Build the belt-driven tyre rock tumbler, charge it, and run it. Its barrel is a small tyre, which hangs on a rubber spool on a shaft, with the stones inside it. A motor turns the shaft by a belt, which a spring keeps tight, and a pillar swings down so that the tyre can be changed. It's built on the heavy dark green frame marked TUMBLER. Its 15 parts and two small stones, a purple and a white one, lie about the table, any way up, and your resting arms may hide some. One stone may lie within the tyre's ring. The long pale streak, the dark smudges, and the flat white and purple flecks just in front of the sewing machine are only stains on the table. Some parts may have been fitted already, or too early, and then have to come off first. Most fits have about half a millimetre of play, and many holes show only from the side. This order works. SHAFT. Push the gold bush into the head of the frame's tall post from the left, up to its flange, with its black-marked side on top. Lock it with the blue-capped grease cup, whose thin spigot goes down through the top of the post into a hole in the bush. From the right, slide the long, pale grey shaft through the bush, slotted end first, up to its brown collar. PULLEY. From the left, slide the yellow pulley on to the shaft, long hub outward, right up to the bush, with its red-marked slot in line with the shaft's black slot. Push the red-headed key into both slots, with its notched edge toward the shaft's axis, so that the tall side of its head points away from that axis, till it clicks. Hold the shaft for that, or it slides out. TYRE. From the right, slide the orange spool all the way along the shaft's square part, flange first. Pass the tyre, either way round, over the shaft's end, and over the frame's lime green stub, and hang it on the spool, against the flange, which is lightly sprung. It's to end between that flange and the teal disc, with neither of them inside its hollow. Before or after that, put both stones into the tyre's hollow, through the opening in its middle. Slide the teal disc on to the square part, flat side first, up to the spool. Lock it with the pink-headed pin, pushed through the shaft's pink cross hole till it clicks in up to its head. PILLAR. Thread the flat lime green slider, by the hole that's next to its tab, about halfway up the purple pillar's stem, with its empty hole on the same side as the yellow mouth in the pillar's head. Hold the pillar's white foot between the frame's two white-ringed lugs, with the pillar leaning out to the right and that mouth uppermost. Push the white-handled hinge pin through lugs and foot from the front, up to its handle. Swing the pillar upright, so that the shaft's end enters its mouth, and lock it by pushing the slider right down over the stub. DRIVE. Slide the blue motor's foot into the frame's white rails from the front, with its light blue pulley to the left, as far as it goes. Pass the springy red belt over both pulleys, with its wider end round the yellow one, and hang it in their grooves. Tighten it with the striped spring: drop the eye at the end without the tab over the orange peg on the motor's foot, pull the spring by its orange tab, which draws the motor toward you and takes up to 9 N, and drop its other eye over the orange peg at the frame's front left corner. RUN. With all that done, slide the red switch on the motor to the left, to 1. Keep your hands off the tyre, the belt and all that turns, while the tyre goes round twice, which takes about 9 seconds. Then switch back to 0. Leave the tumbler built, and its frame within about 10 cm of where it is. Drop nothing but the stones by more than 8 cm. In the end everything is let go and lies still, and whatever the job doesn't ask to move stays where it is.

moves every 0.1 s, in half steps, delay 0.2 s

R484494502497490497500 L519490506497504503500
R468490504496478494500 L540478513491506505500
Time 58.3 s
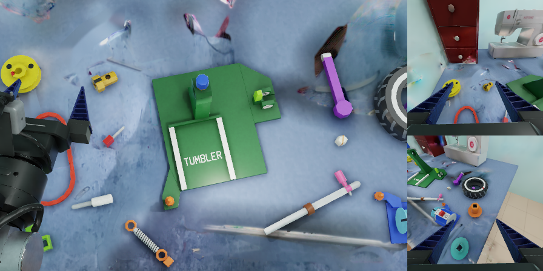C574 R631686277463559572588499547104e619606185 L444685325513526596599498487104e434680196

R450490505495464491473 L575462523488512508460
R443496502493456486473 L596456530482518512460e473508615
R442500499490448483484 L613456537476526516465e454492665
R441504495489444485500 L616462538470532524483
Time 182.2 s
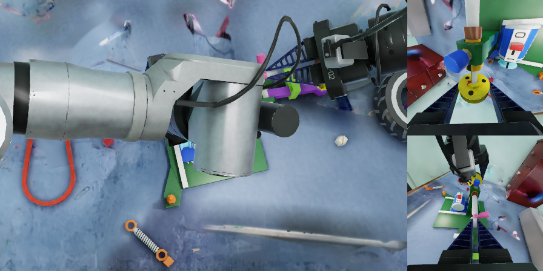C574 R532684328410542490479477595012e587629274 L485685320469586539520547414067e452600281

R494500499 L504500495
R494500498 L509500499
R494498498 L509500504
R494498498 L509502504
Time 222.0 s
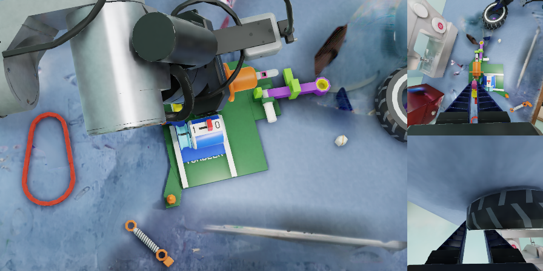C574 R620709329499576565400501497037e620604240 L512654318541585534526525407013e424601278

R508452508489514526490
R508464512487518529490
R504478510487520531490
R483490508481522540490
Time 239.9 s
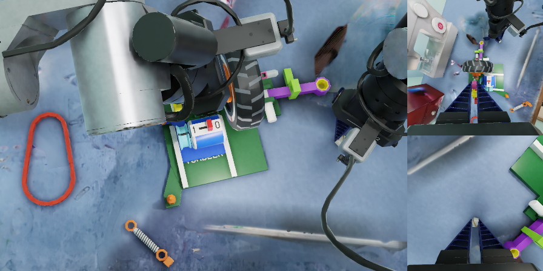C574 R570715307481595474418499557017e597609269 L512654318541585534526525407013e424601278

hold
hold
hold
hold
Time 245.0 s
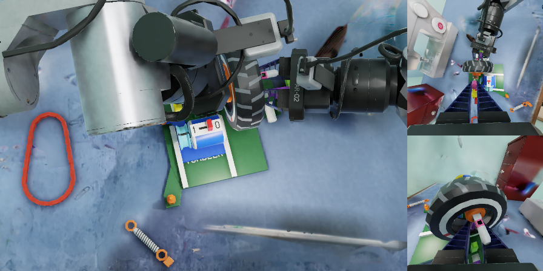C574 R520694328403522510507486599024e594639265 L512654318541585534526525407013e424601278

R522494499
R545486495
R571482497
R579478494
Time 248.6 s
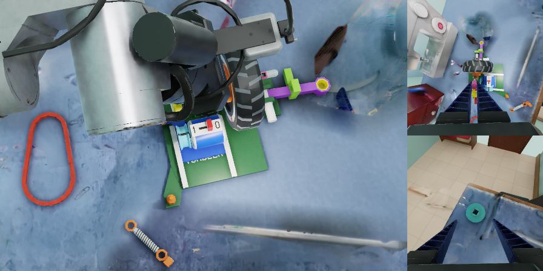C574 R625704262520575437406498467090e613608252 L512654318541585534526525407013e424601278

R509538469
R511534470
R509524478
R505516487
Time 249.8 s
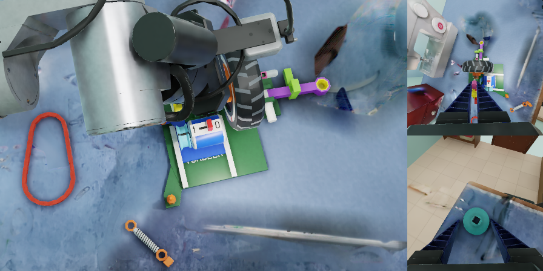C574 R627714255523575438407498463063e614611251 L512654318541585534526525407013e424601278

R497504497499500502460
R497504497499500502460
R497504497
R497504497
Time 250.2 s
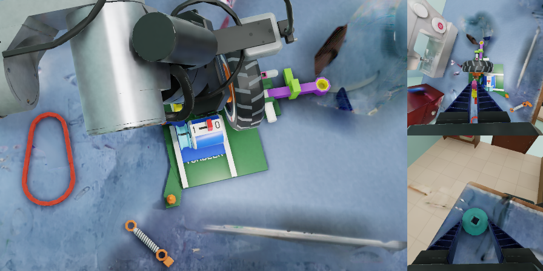C574 R627714255523575438407498463063e614611251 L512654318541585534526525407013e424601278

R497504497
R497504497
R497504497
R497504497
R497504497
R497504497
R497504497
R497504497
R497504497
R497504497
R497504497
R497480497
R497456497
R487450516511488509490
R471458533524474521490
R454472552532464531490
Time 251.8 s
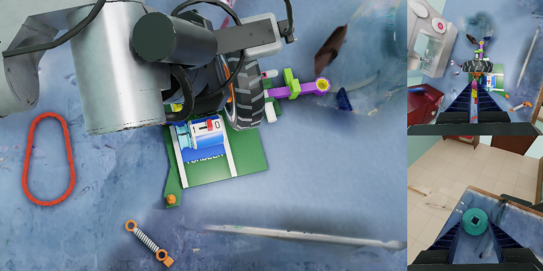C574 R626708255522577440408496461063e616606247 L512654318541585534526525407013e424601278

R446482566537458535490
R437488576539456536490
R434488578538458533490
R428488582537458535490
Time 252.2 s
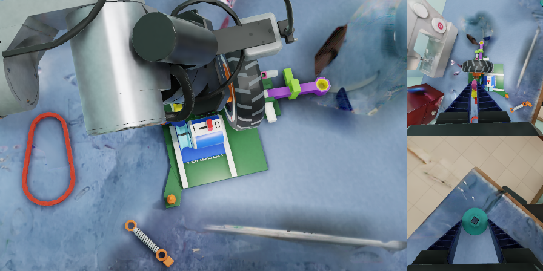C574 R616704268515594468426489433063e619598237 L512654318541585534526525407013e424601278

R425486585539458536490
R420484586540460534490
R417484582537460535490
R415480583535458535490
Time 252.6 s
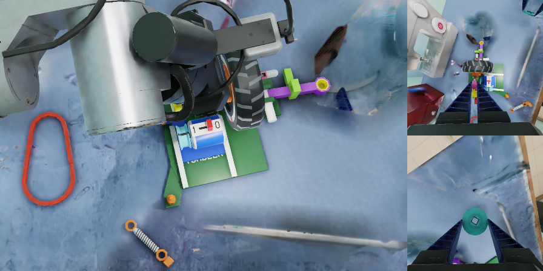C574 R599701286494600497454495411063e620596233 L512654318541585534526525407013e424601278

R418478585536460533490
R414474585537460535490
R414474581537462535490
R414472581538462533490
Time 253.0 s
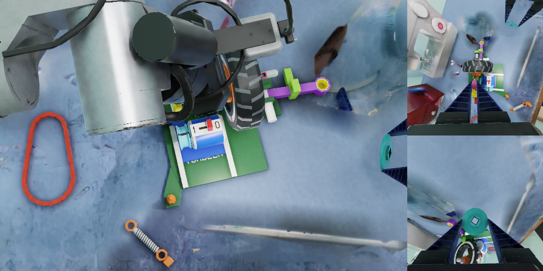C574 R579696303465592517485512402063e620599236 L512654318541585534526525407013e424601278

R413472578538460533490
R411470577535460535490
R410470575535462535490
R416472569532466531490
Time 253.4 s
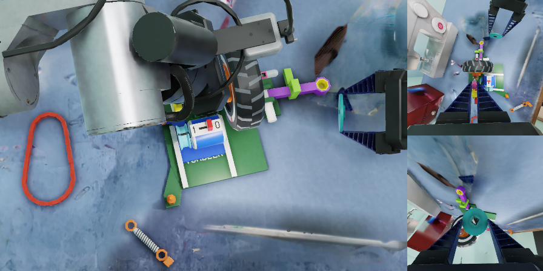C574 R559690318436573524509538408063e616609246 L512654318541585534526525407013e424601278

R425476559527472529490
R446482545518482519490
R464490528511490511490e466522533
R485494515507496505490
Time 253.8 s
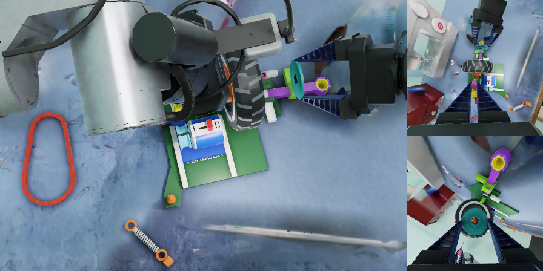C574 R542685329418554520518558421063e609621257 L512654318541585534526525407013e424601278

R498500506
R504500502
R504500502
hold
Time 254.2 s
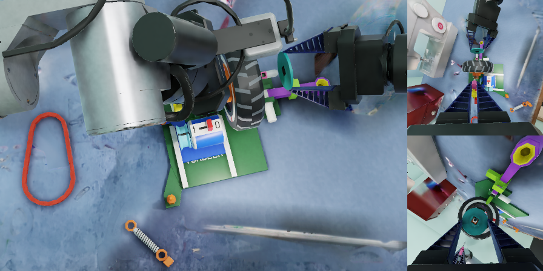C574 R540685331417552520519561423063e606623260 L512654318541585534526525407013e424601278

hold
R502502501506500501490
R499502502514500504490
R496502498517500505490
R496502498517500505490
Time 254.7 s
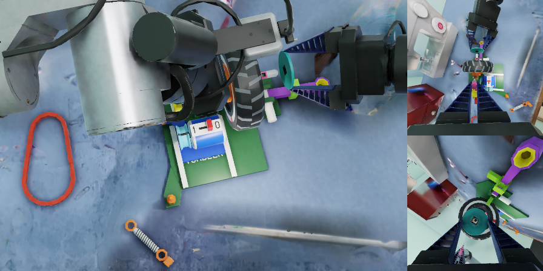C574 R540685331416550523518565426063e607624259 L512654318541585534526525407013e424601278

R493500497511500505490
R489500495
R492498499
hold
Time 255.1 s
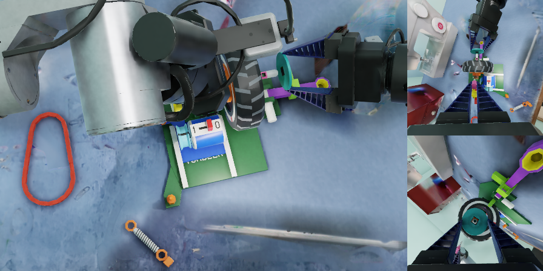C574 R539685331415546527516571431063e608626257 L512654318541585534526525407013e424601278

hold
hold
R496498500
R492496499
R491498496
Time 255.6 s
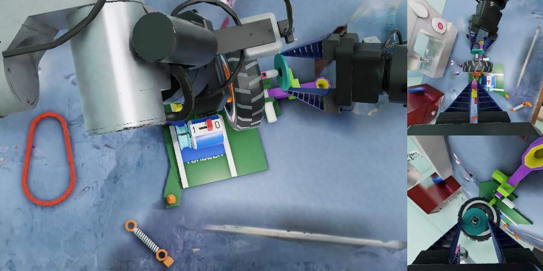C574 R538685331415545527516571431063e608626257 L512654318541585534526525407013e424601278

R493498497
R492498499
R490500498
R490500498
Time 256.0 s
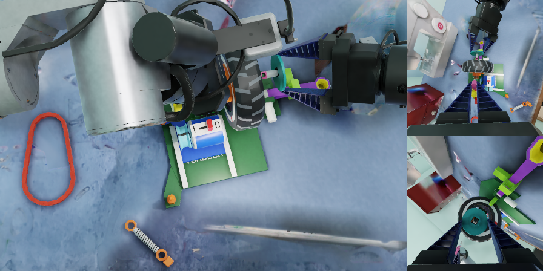C574 R536685330415545527516571431063e609625257 L512654318541585534526525407013e424601278

R489500495
R493500497
hold
hold
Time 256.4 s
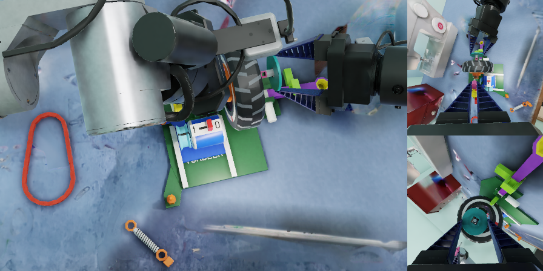C574 R535685330415545527516571431063e609625257 L512654318541585534526525407013e424601278

hold
R493500497
R484498496500496500490
R479498493
R476498494
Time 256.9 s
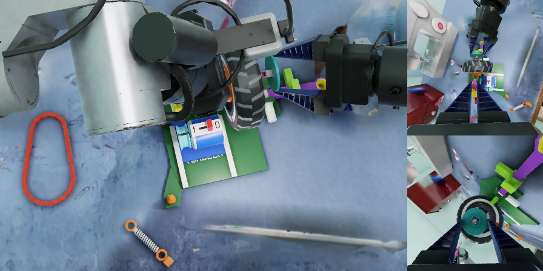C574 R533685330415545526517571432063e608625257 L512654318541585534526525407013e424601278

R477500492
R479498493
R484498496
R486498496
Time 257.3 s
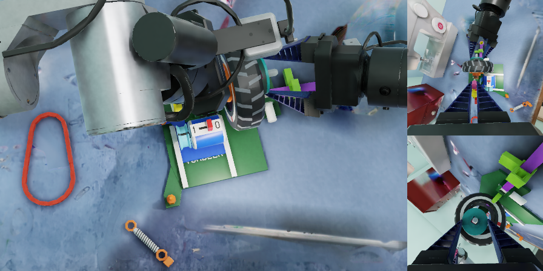C574 R529685329415545526517571432063e608625257 L512654318541585534526525407013e424601278

R488500497
R489500495
R491500496
R493500495
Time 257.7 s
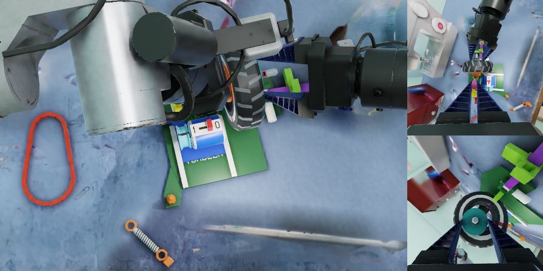C574 R527684329415545526517571432063e608625258 L512654318541585534526525407013e424601278

R493500495
R493500495
R493500495
R493500495
R493498495
R493500495
R493500495
R495500496
R495500496
R495500496
R495500496
R495500496500500500514 L512484503498498504490
R495500496500500500510 L524468506496498509490
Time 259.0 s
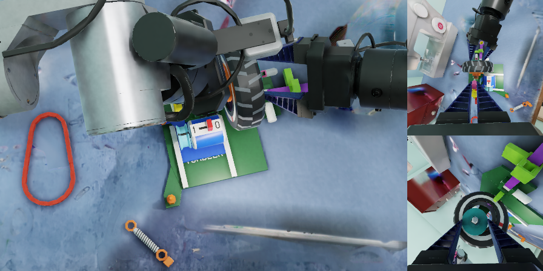C574 R527684329415546526517571432063e608625257 L512654318541585534526525407013e427600278

R517498501500498500508 L555476515497496518490
R546500509 L574496525496492524490
R568510520496502494500 L577542524496494524490
R578520520492504488500 L564574529495492522490
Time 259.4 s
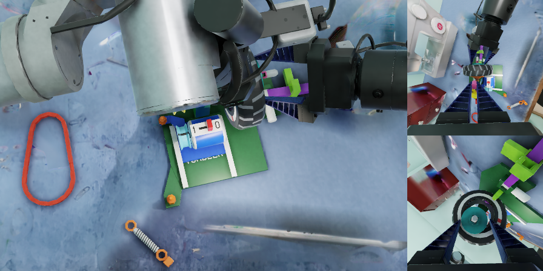C574 R530684328414545525518571432073e608624258 L522651320529590532525525406013e441598279

R579538518487502475500 L540586524497492518490
R547528511489502480500e489484517 L515544515499494508490e545534497
R514506508499502493500e494492508 L499510508e510528502
R505502504e500498500 Le498520504
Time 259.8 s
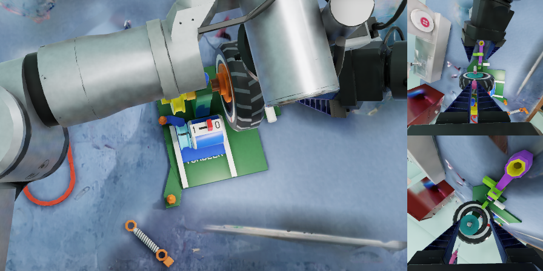C574 R542689331420557521526563427073e606623260 L532664325517594531526526407013e462602279

R532526507489500485500 L512532503498500504490
R533526505489502485500e487496516 L511532505e520522498
R528518510495502487500 L505532504
R516514503497502492500e495496507 L499514506e502514501
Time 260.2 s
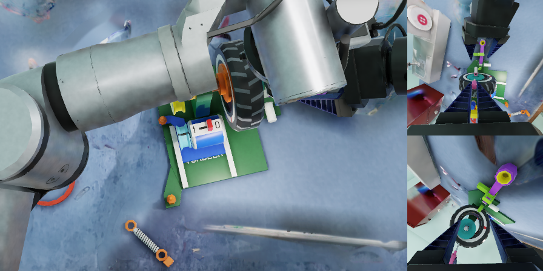C574 R545693331424563518530558424073e604622262 L533668325516594530525525407013e465606279

R517516505494502489500 L503524503
R516512504495500491500 L503514503
R508504506 L500508500
R507502505
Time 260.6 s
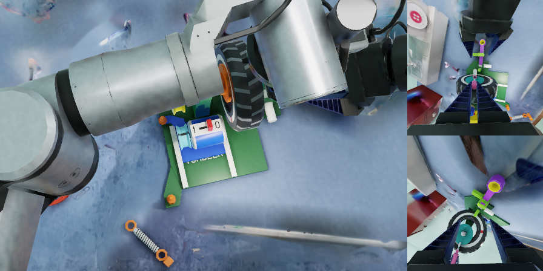C574 R548695331428568515533553422073e603622264 L533671326516594530526525407013e466609279

R506500502
R506500502
R506500502
R504500502
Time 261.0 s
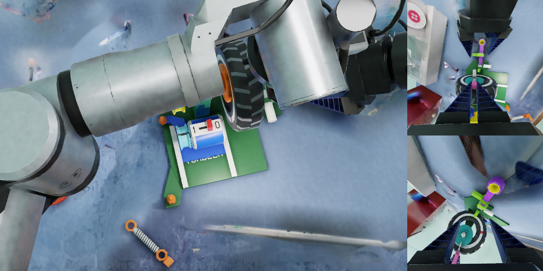C574 R548696331428568515533553422073e602622265 L533672326516594530526525407013e466609279

R504500502
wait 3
L498508504501500503490
Re503498499 L499508502e510506498
L502512501
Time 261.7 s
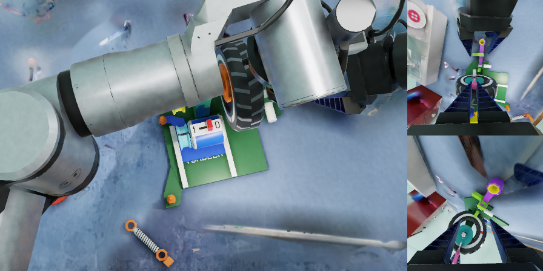C574 R549696331429568516533553422072e602621265 L533672326515594531526526407013e466610279

L502510501
L502510501
L500510500
L500512500
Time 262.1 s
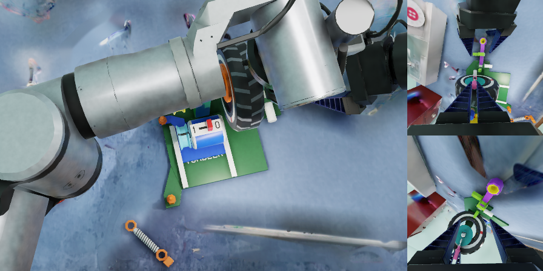C574 R549696331429568516533553422072e602621265 L533674327515594531526526407013e467611279

L500512500
L500512500e505494498
L500508500e505492498
hold
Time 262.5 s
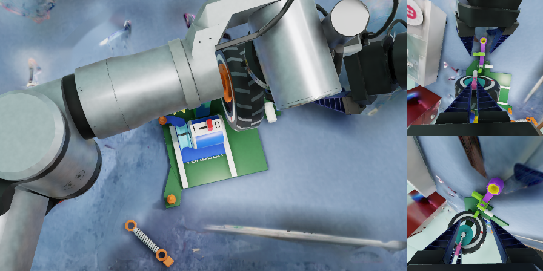C574 R549696331429568516533553422072e602621265 L533677327515594530526526407013e467612279

hold
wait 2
L497500501500500504490
Re501498498 Le508502497
L496500498
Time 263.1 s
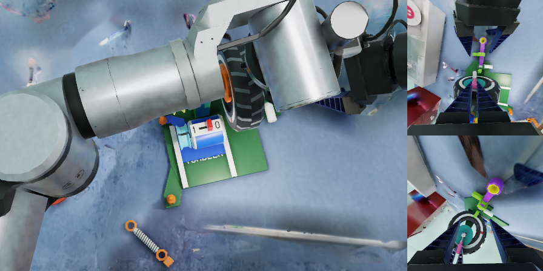C574 R549696331429568516533553422072e602621265 L533676327514594531525526407013e467611279

L494500498500498504490
Re501500498 L494500499e505504498
hold
Re501498498 Le503508499
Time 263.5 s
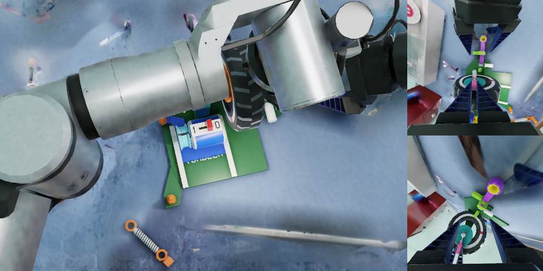C574 R549696332429568516533553422072e602621265 L532676327512594531525527407013e468611279

L502502496
L505502493
Re501500498 L504502495e505504498
L505500498
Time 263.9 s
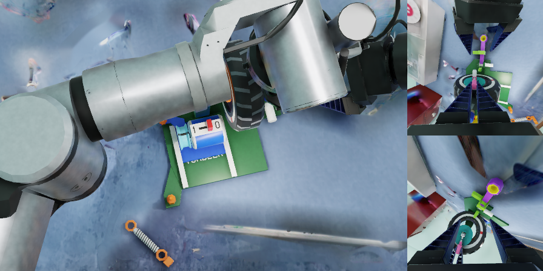C574 R549696331429568516533553422072e602621265 L532677327511594531525527407013e468612279

Re501500498 L505500498e507508499
L507500499
Re501498498 L507502499e508510497
L508500501
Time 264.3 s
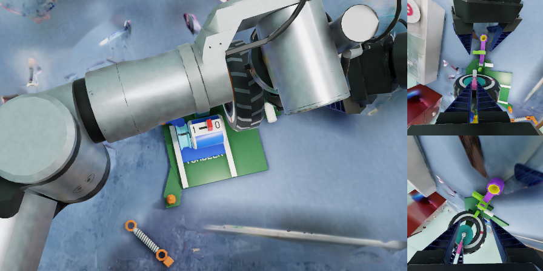C574 R549696332429568516533553422072e602621265 L532677327511594531526528407013e469613278

Re501498498 L509500499e508508497
L508498501
L506498502
L505498504
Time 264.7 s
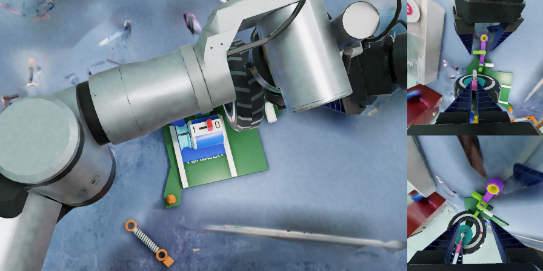C574 R549696331429568516533552422072e602621265 L532677327510595531526527407013e470614278

L501498503
L499498502
L499500497
L500500496e493488501
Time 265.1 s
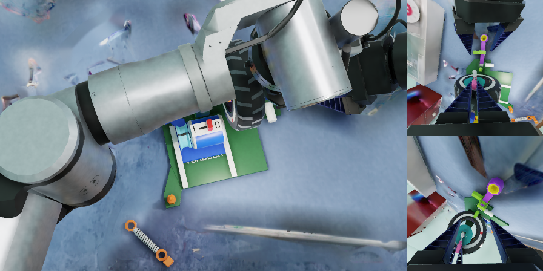C574 R549696331429568516533553422072e602621265 L532677328511595531525527407013e469613278

L502504501e500486500
L503506503
L504506502
L504504502
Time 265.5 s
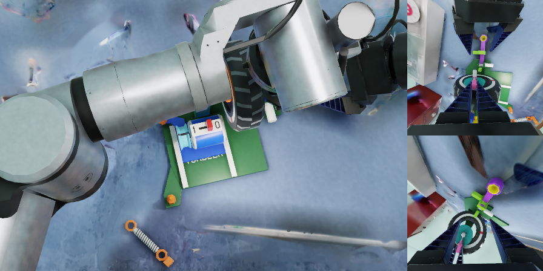C574 R549696331429568516533553422072e602621265 L532677327511594531526527407013e468612279

L504502500
hold
hold
hold
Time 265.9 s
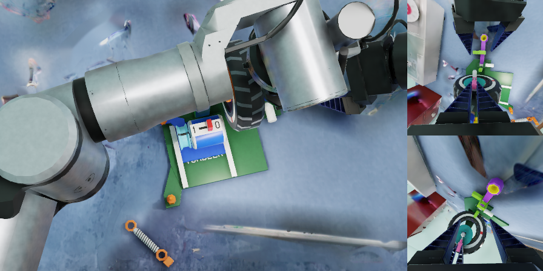C574 R549696331429568516533553422072e602621265 L532678328511595531525527407013e469612278

hold
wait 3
Re501498498 Le502506501
Re501498498 Le503512499
L502502501501498503490
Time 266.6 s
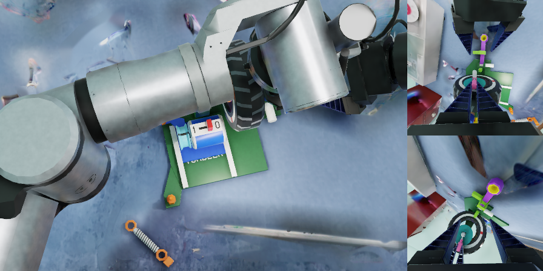C574 R549696331429568516533553422072e602621265 L532678328511594531525528407013e469613278

Re501500498 Le510508496
Re501500498 Le505512498
L500502500499496502490
Re501498498 Le513510495
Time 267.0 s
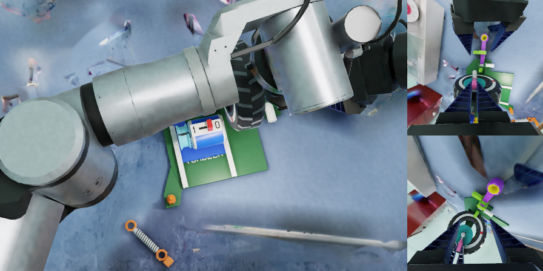C574 R549695332429568516533553422072e602621265 L533678328510594532526528408013e471614278

L499504502
Re501498498 L497506501e509512495
L497508503500496504490
L497510503
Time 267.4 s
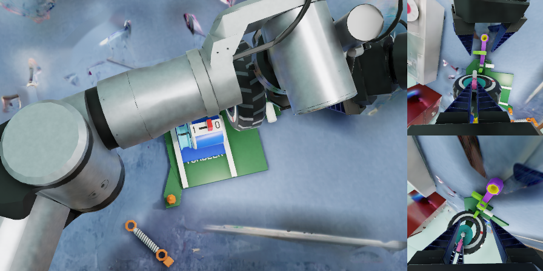C574 R549696331429568516533552422072e602621265 L533678328509594532526528408013e472616277

L497510503
L495512502
L495514502
L494514504
